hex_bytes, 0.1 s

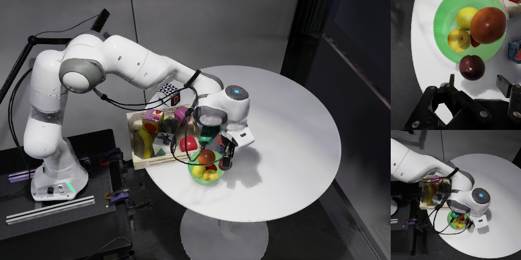R 126 1079 779, -1 100 0, 27 0 96, 72. Camera 1222, 0 76 65, 100 0 0

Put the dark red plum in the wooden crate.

80580683780080080023C
